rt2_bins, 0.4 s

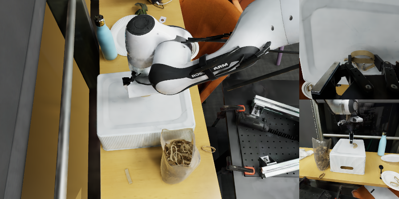R 694 -87 201, 1 0 -100, 97 25 1, 56. Camera 640 332 985, 4 -44 -90, -100 -6 -1

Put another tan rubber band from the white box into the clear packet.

0 127 128 128 128 128 128 211
